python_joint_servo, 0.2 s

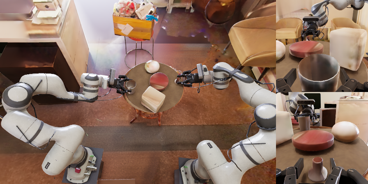R joints 118 -52 -118 -110 33 120 -120, 599 -243 585, -2 96 -27, 100 2 0, 58. L joints -110 -55 99 -138 -52 149 131, 491 100 599, 6 -98 -19, -100 -6 0, 88. Camera -121 15 1568, 50 3 -86, 10 -99 2
right.servo_j([2.055, -0.905, -2.057, -1.913, 0.579, 2.093, -2.101])
right.gripper.move(0.058)
left.servo_j([-1.912, -0.959, 1.724, -2.411, -0.910, 2.596, 2.294])
left.gripper.move(0.088)

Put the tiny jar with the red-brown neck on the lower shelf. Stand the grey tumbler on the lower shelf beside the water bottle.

right.servo_j([2.059, -0.910, -2.056, -1.915, 0.583, 2.105, -2.106])
left.servo_j([-1.923, -0.966, 1.725, -2.410, -0.919, 2.611, 2.303])
